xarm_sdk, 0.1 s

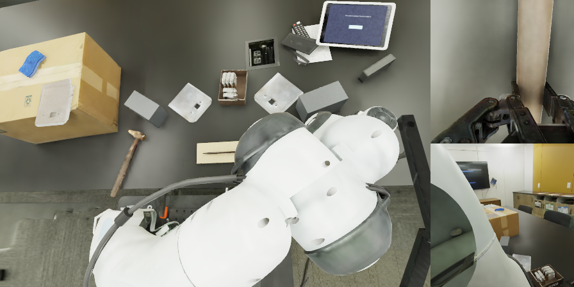R 371 -488 17, 0 0 -100, -26 97 0, 30. Camera 147 -203 954, 28 20 -94, 3 -98 -20
arm.set_servo_cartesian([371.5, -487.9, 16.5, 180.0, -0.2, -164.9])
arm.set_gripper_position(289)

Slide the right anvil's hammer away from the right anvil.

arm.set_servo_cartesian([368.5, -487.8, 19.5, 179.9, -0.4, -165.0])
arm.set_gripper_position(0)
